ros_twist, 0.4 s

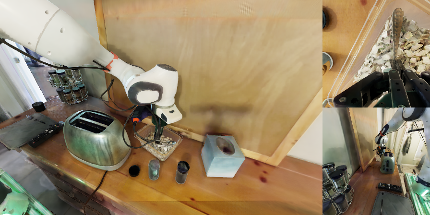R 478 -377 55, -5 3 -100, 95 30 -4, 6. Camera 86 -565 546, 75 34 -57, 45 -89 5

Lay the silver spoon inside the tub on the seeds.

twist: {linear: {x: 0.002, y: 0.000, z: 0.001}, angular: {x: -0.01, y: -0.01, z: -0.01}}
gripper: {position: 0.000}
